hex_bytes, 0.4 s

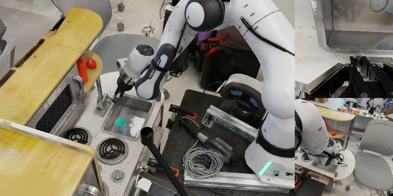R -141 1007 971, -39 91 11, -27 0 -96, 21. Camera 1043, 0 72 70, 100 0 0

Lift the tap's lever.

71F7EE78D800860805FFF
